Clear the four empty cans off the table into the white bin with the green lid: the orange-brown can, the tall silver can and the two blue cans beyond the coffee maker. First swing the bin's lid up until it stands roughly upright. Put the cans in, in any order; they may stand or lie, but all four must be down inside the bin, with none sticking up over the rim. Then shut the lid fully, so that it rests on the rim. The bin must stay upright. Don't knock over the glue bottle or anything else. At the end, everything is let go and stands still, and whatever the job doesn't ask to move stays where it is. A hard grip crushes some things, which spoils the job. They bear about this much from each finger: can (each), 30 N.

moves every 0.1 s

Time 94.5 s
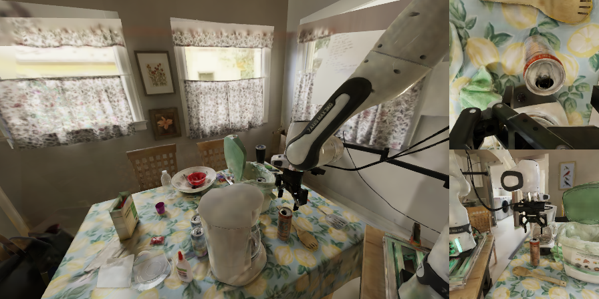C521 R556617383490599496539501408084e608470319

R497540500
R496543500
R495541500
R494534501
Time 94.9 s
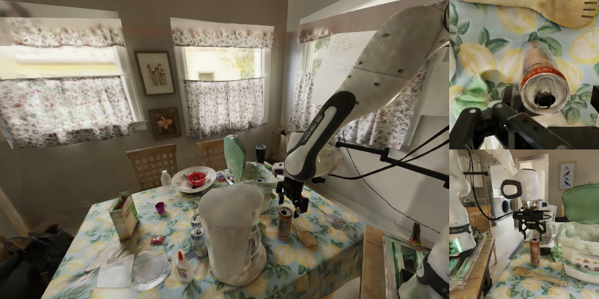C521 R557626382491600497539501408084e603472325

R492526502
R491518503499499500473
R490512504499499500473
R491509504499499500475
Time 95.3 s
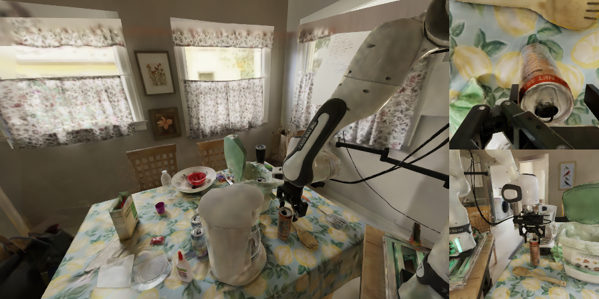C521 R557630382491600496540500408068e601474328

R491507503499500500484
R492507503499500500493
R492507502
R493507502
